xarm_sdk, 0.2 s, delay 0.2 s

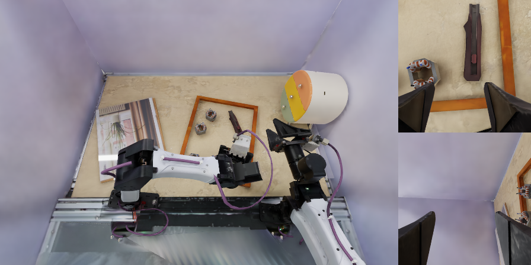R 269 -215 244, 97 23 4, 4 0 -100, 73. L 167 -79 115, 74 -16 -66, -21 -98 1, 61. Camera -118 30 856, 48 4 -88, 9 -100 0
right.set_servo_cartesian([268.6, -214.9, 244.0, -87.9, -0.5, -77.0])
right.set_gripper_position(717)
left.set_servo_cartesian([167.3, -79.5, 115.1, 179.5, -49.0, -11.9])
left.set_gripper_position(606)

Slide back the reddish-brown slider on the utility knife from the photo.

finish()
